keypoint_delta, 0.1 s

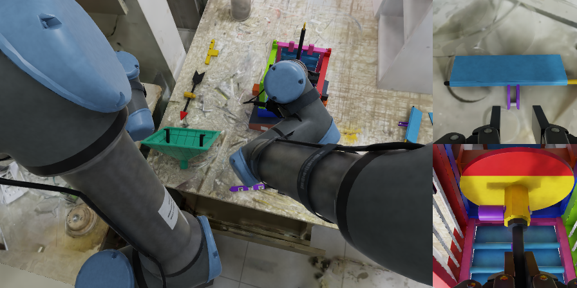R 137 676 506, 23 75 62, -94 2 33, 10. L -407 751 399, -44 90 -4, -6 1 100, 27. Camera 885, -12 91 40, 99 13 0

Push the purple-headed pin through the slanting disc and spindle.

R501503499489501504509500497 L500500500500500504500500495
